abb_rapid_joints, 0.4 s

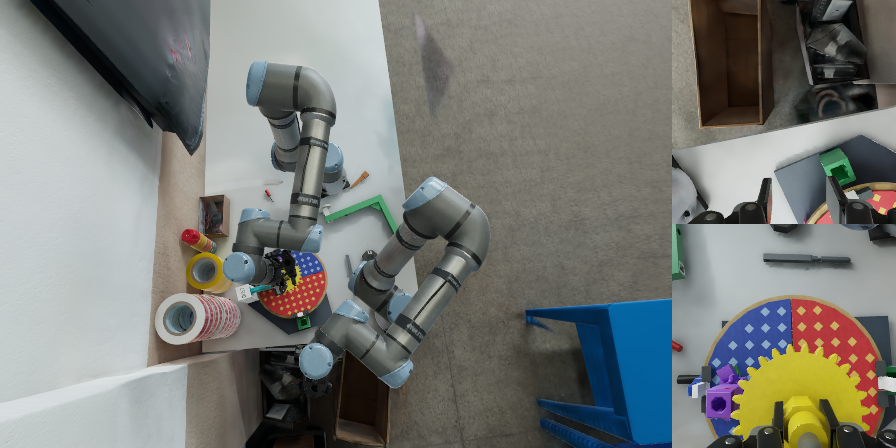R joints -33 -90 -101 -85 103 244, 309 38 254, -24 4 -97, 14 99 0, 28. L joints -64 -58 -121 -91 90 -34, 297 300 271, 1 0 -100, 86 -51 1, 41. Camera 219 244 1429, -11 -24 -96, -91 42 0
T_ROB_R: MoveAbsJ [-32.8,-89.8,-100.8,-85.4,102.7,244.4], vmax, fine, tool0;
T_ROB_R: g_MoveTo 28.3;
T_ROB_L: MoveAbsJ [-64.4,-57.8,-121.3,-90.9,89.7,-34.2], vmax, fine, tool0;
T_ROB_L: g_MoveTo 41.0;

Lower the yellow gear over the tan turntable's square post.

T_ROB_R: MoveAbsJ [-32.6,-90.0,-101.7,-84.2,102.8,244.6], vmax, fine, tool0;
T_ROB_R: g_MoveTo 0.0;
